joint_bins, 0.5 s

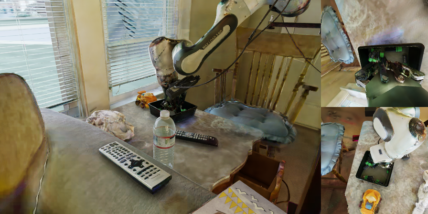R joints -23 77 36 -71 -67 116 61, 660 -38 26, -15 -33 -93, 39 85 -36, 13. Camera 222 786 449, 50 -77 -40, -83 -55 2

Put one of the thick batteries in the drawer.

124 112 136 120 134 118 124 0
